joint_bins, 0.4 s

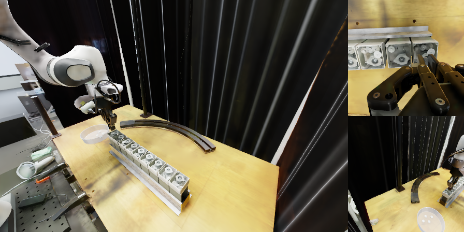R joints 4 0 4 -149 -4 149 11, 433 61 160, -1 -2 -100, -2 100 -2, 14. Camera 250 -518 501, 65 58 -48, 66 -75 -2

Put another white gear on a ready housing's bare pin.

109 136 106 135 130 128 84 1
